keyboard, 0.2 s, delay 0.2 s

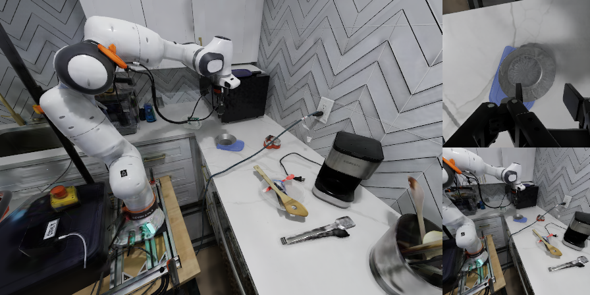R -14 359 819, -7 99 15, -12 -16 98, 48. Camera 586, -1 58 82, 100 1 0

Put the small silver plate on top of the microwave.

> d6 f27 s10 i6 e4 l1 x24
